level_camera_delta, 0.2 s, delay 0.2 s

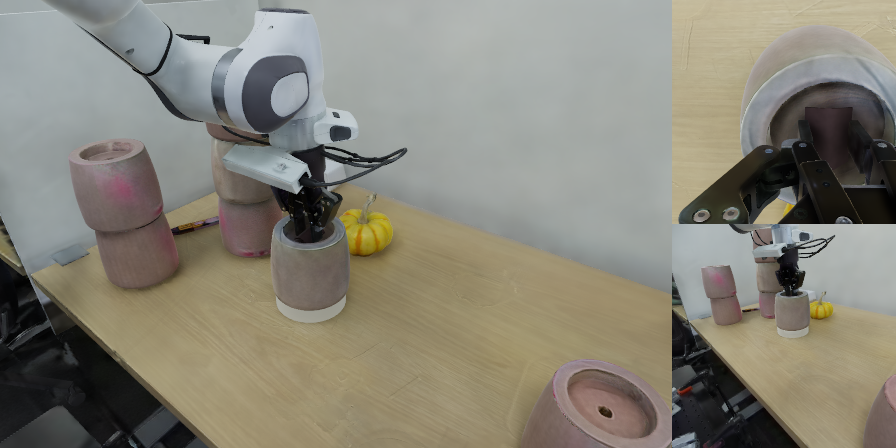R -47 402 628, 4 100 5, -80 0 60, 31. Camera 556, 0 52 85, 100 0 0

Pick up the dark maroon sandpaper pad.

R511508485500498500469
